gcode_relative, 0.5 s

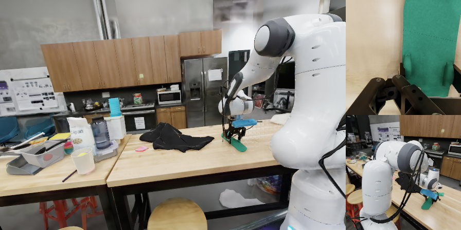R 496 -129 11, 1 0 -100, 16 99 0, 63. Camera -216 455 451, 94 -24 -25, -27 -96 -9

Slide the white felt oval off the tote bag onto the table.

G91 G1 X-2.2 Y-18.3 Z54.7 A-1.1 B-1.7 C-6.9 S87.5
